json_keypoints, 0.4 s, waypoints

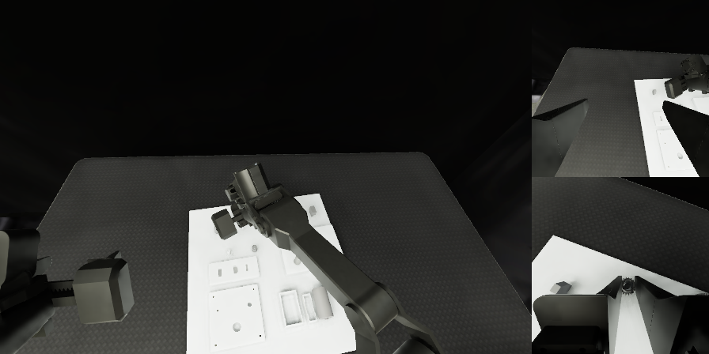R 561 43 49, 56 28 -78, 46 -89 1, 13. L 354 254 277, 75 2 -66, 3 -100 1, 86. Camera 232 25 602, 61 -6 -79, -7 -100 3
{"right": {"points": [493.3, 9.3, 142.3, 553.5, 57.8, 49.0, 568.7, 28.5, 49.5]}, "left": {"points": [264.2, 252.3, 355.8, 355.9, 201.3, 277.1, 352.9, 307.1, 276.3]}}

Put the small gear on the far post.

{"right": {"points": [493.2, 9.3, 133.9, 554.2, 56.6, 40.8, 568.2, 29.7, 41.2]}, "left": {"points": [264.1, 252.2, 355.7, 355.9, 201.2, 277.2, 352.9, 307.2, 276.4]}}
